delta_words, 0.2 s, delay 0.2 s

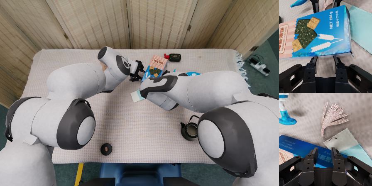R 109 819 438, -17 87 47, -36 39 -85, 29. L -1 823 490, 57 81 11, -38 38 -84, 29. Camera 857, -2 91 40, 100 2 0

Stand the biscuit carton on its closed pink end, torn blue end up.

R left 7 down 6 away 7 cw 1 tipleft 1 open 1 L right 7 down 4 ccw 1 open 1
